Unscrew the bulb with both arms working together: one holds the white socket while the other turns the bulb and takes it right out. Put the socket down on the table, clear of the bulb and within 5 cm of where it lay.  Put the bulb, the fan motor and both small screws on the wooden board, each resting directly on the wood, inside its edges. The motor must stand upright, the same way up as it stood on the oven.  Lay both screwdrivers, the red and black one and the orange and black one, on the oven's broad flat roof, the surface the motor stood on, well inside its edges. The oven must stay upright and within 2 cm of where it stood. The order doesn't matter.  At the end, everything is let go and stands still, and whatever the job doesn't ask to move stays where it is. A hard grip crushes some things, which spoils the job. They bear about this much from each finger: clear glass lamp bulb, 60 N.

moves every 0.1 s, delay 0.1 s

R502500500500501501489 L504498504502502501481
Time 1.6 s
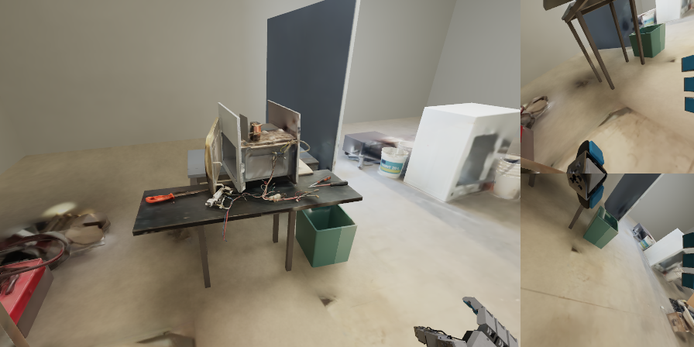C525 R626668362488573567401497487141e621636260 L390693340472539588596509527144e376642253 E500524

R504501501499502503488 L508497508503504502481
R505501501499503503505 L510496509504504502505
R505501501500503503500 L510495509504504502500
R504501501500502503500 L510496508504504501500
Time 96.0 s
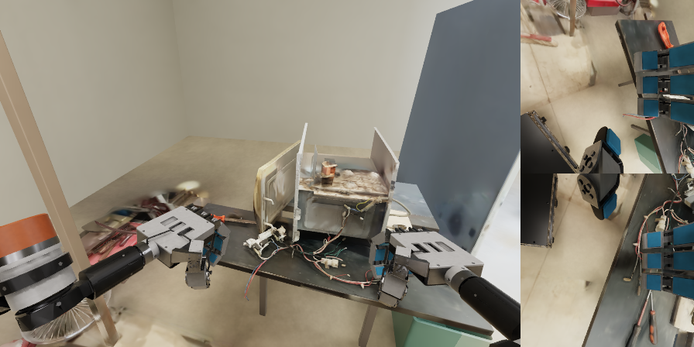C526 R570616346494599492452490413058e591636265 L468612354491599505503495600039e367584309 E500524

B505521508
B505521508
B505521508
B505521509
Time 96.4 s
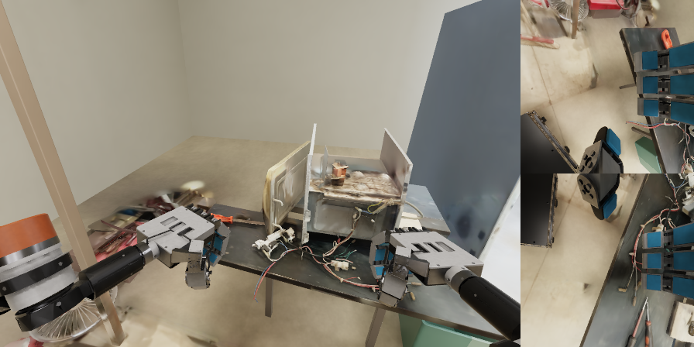C525 R569616348494599492451490414059e590636266 L467612356491599505504495600039e366583311 E500524

B505521508
B505521508
B505521508
B505521508
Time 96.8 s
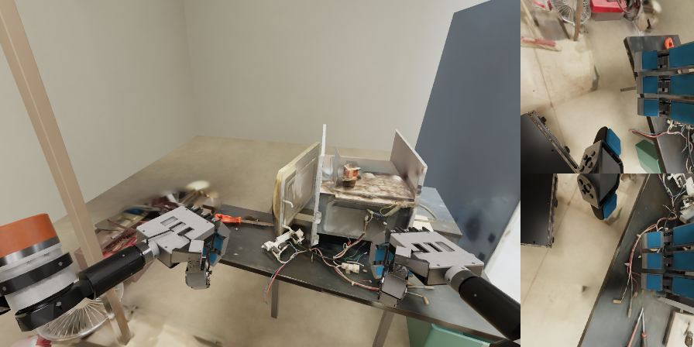C526 R569618344494599492451490414059e590638262 L467614352491599505504495600039e366586308 E500524

B505521509
B505521509
B505521508
B506520508
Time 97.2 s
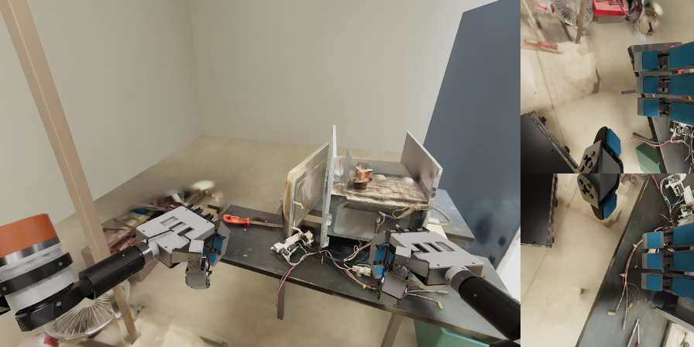C526 R569618346494599492451490414059e590638265 L468614354491599505504495600039e366586310 E500524

B506520508
B506520508
B505521508
B505521508
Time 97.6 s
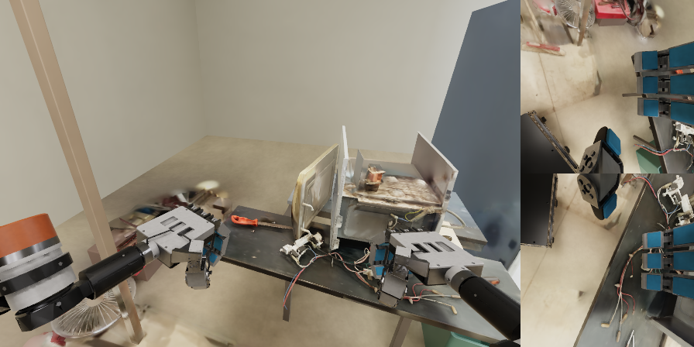C526 R572614347494599492451490413059e594634266 L471610355491599505503495600039e369582310 E500524

B505521509
B505521508
B505521508
B505521508
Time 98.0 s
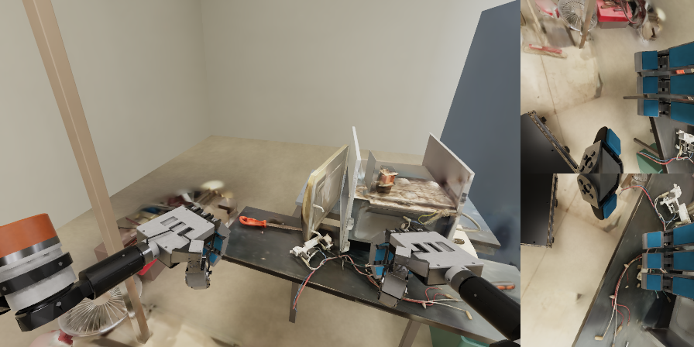C525 R568618347494599492451490414059e589638265 L467614355491599505504495600039e365585311 E500524

B505521509
B505521509
B505521508
B505521508
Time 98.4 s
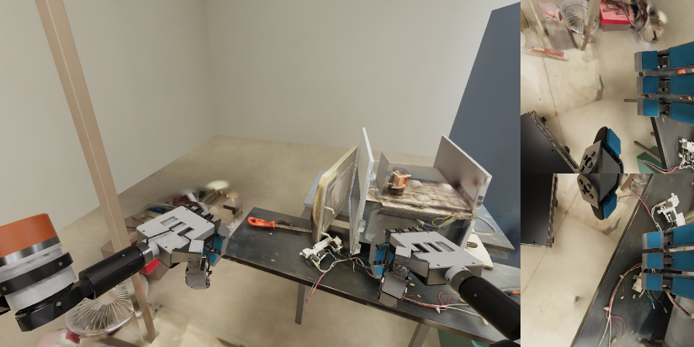C525 R571616348494599492452490413059e593635267 L469612355491599505503495600039e368583310 E500524

B506521508
B506521508
B506521508
B505521508
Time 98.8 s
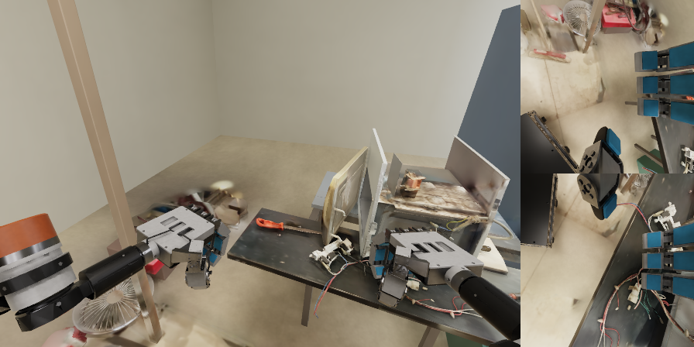C525 R572613347494599492451490413059e593633266 L470609355491599505503495600039e369581310 E500524

B505521508
B505520508
B505520509
B505520509
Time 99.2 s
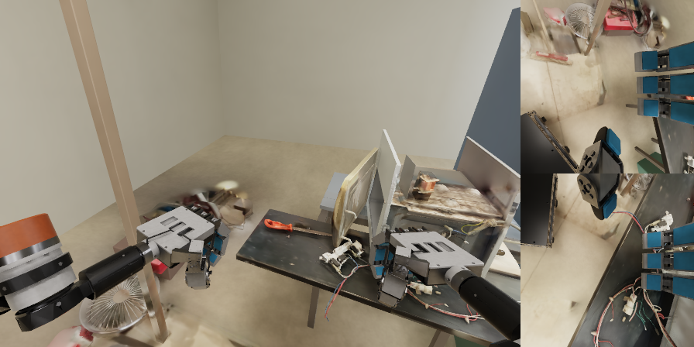C526 R569618347494599492452490413059e591637266 L468614355491599505503495600039e366585309 E500524

B505521508
B505521508
B506521508
B506521508
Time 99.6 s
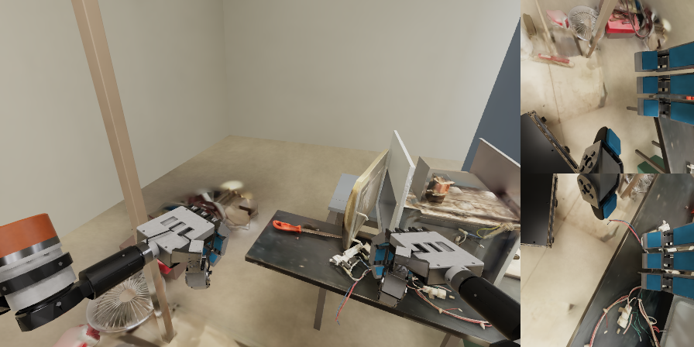C526 R572613348494599492451490414059e592633266 L470609356491599505504495600039e368580312 E500524

B506521509
B506521508
B505521508
B505521508
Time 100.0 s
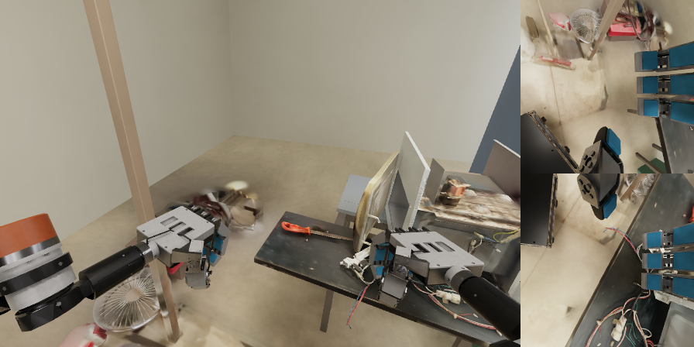C525 R568616350494599492452490413059e590636268 L466612356491599505503495600039e365583310 E500524

B505521508
B505521508
B505521509
B506521509
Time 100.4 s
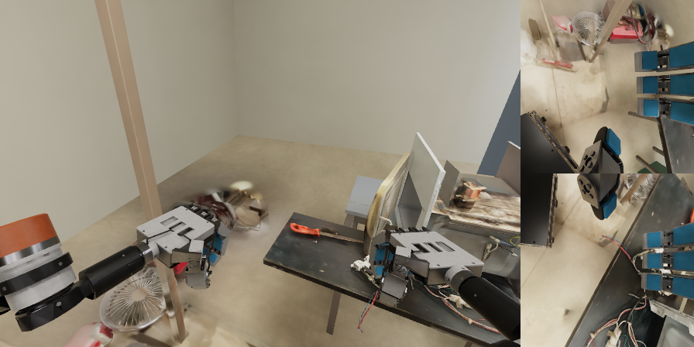C525 R569616346494599492451490413059e590636265 L468612354491599505504495600039e366584309 E500524

B506521509
B506521508
B506521508
B505521508
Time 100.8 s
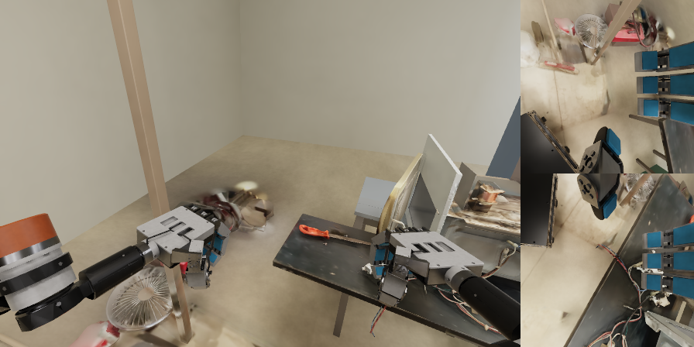C525 R571614348494599492452490413059e593634266 L469610354491599505503495600039e368582309 E500524

B505521508
B505521508
B505521508
B506521508
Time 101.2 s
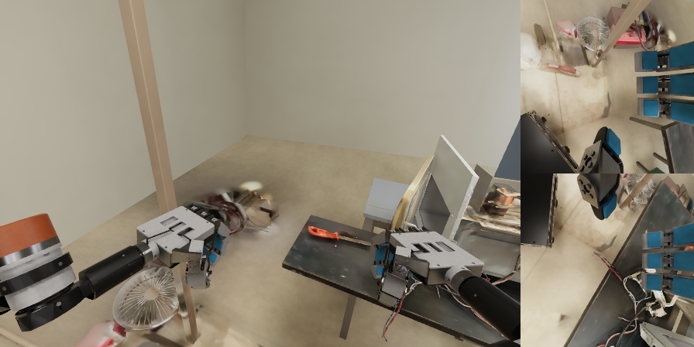C525 R570615346494599492451490414059e591635265 L468612354491599505504495600039e367583310 E500524

B506521509
B506521509
B506521508
B505521508
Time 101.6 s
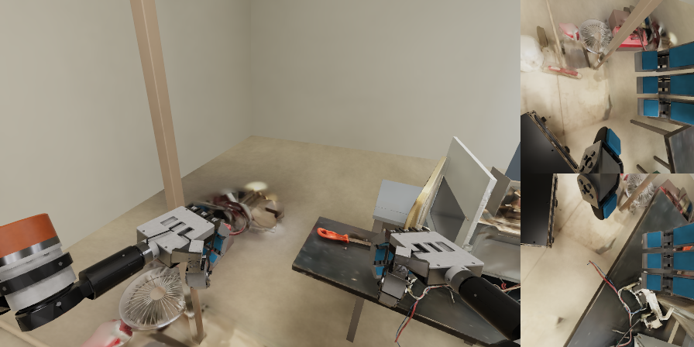C525 R569614346494599492452490413059e591634265 L467610353491599505503495600039e367582308 E500524

B505521508
B505521508
B505520508
B506520508
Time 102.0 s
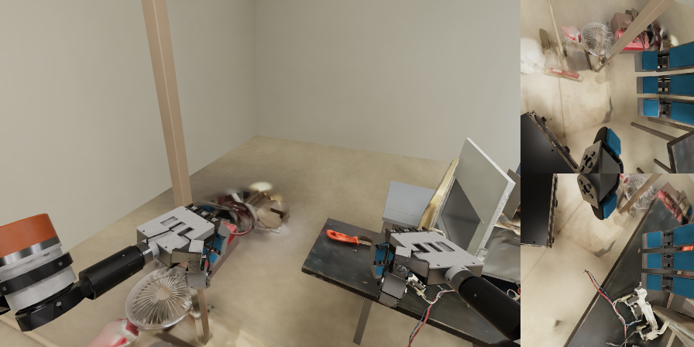C525 R568616348494599492451490413059e590636267 L467612356491599505503495600039e365584311 E500524

B504516507
B503511505
B501507503
hold
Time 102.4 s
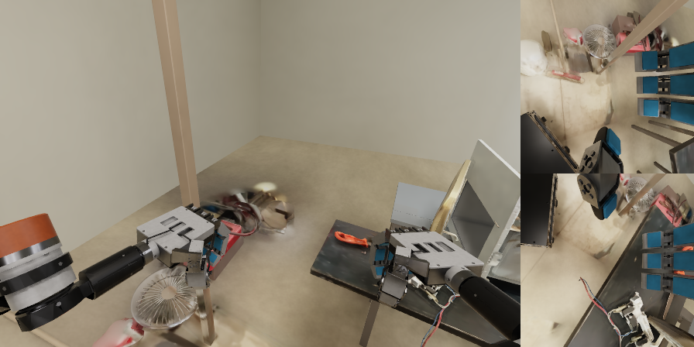C525 R569615346494599492451490414059e589635265 L467611355491599505504495600039e365583311 E500524

hold
hold
hold
R499503506500500500521
R498505511499501500521
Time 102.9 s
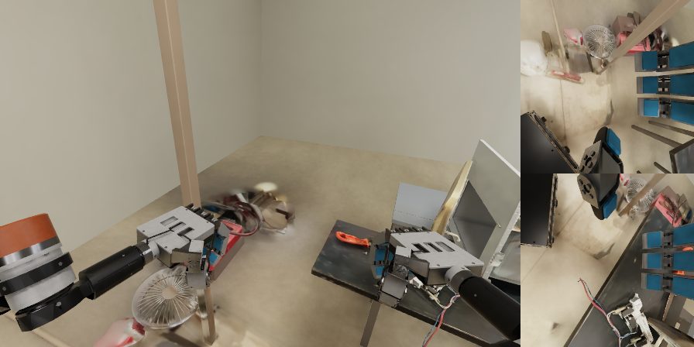C525 R569615347494599492451490414064e590635265 L467611355491599505504495600039e366583311 E500524

R498506512498502500511e519499513
R497506512e525498515
R502504507
R500503507499501499522
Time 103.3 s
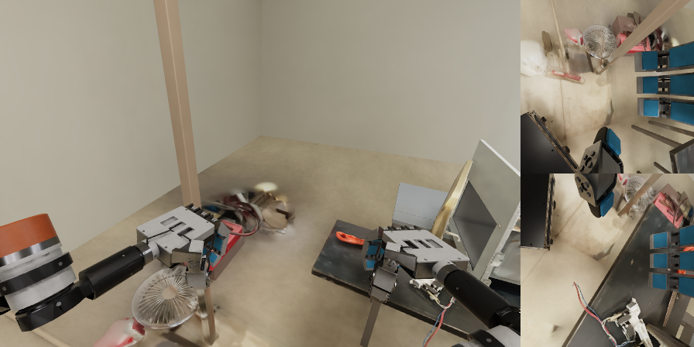C525 R568617351493599490449488415078e596635269 L467611355491599505504495600039e366583311 E500524

R498505511499502500522e517495513
R498506512499502500511e524495516
R501506512
R499503507
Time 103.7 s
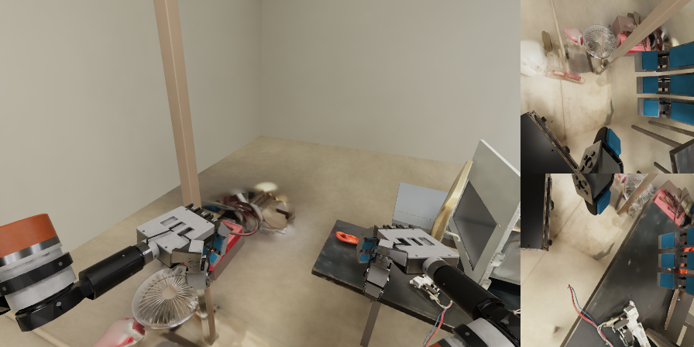C525 R567620356493599489447487416098e602633273 L467611355491599505504495600039e366583311 E500524

R499503506499501500522e512494510
R499504508498502500522e516492514
R500503510499501498511
R499503508
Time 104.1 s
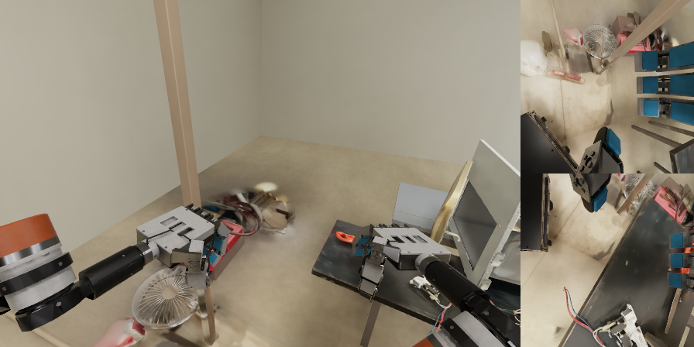C525 R566622359493599487446485417119e606631277 L467611355491599505504495600039e366583311 E500524

R499503507500501500500
R499503506e509494508
R499502505499501500500e512493509
R501502505499501499522
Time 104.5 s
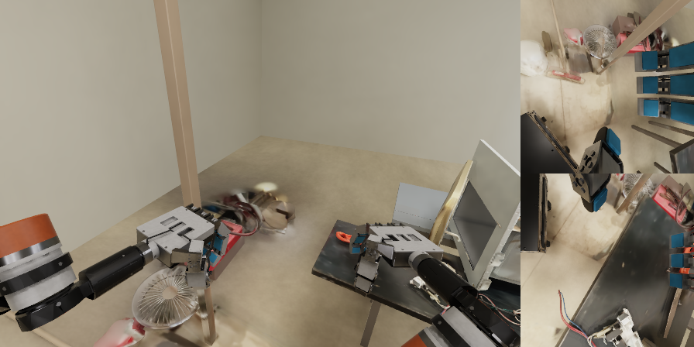C525 R566623362492599487445485418120e608630279 L467611355491599505504495600039e366583311 E500524

R499502504500501500522
R499502504500501500510
R499502504e507495506
R499501504e509494507
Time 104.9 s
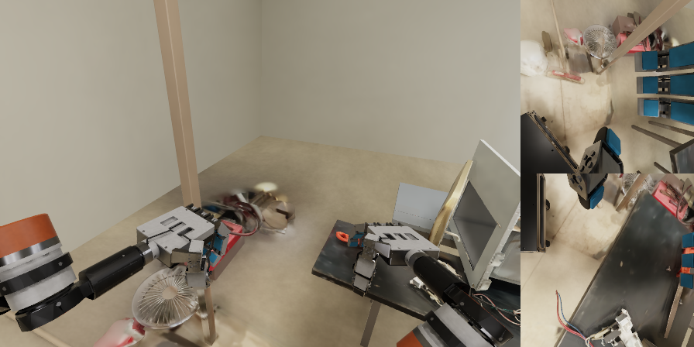C525 R565624364492599486444484419139e609629280 L467611355491599505504495600039e366583311 E500524

R501501503
R500501502
R500501503499500500500
R500501503
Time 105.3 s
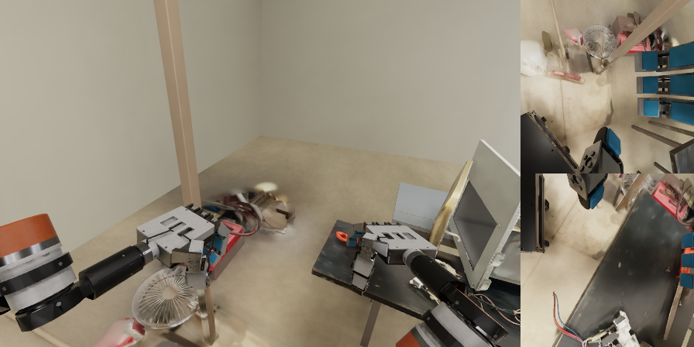C525 R565625365493599486444484419139e611628282 L467611355491599505504495600039e366583311 E500524

R500500502
R499500502e506495505
R499501502e507494506
R501501502500501499500
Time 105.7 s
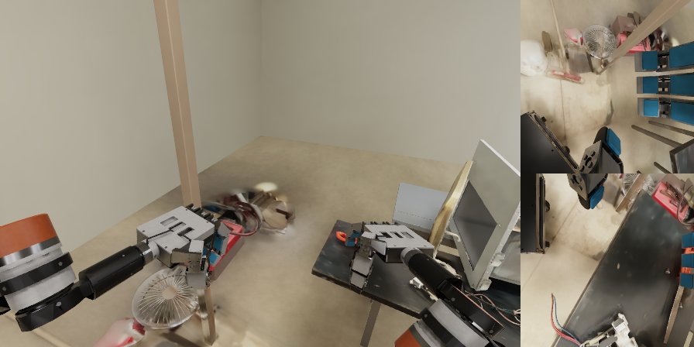C525 R565625366492599485444484419140e612626283 L467611355491599505504495600039e366583311 E500524

R500501502
R499500502
R500500502
R500501502
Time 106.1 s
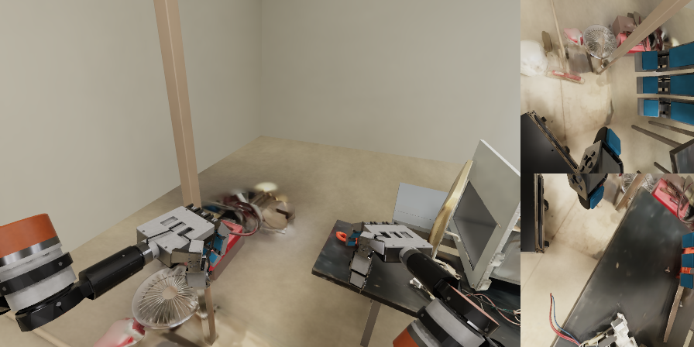C525 R565626367493599485443484419140e613626284 L467611355491599505504495600039e366583311 E500524

R500501502499501500500
R500500502e505495505
Re506496504
hold
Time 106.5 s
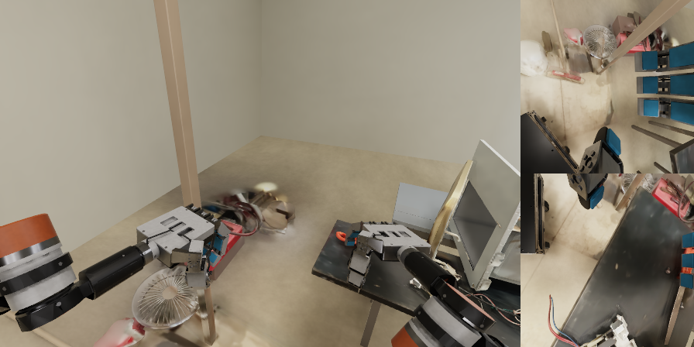C525 R565626368492598485442483420140e613625285 L467611355491599505504495600039e366583311 E500524

hold
hold
hold
hold
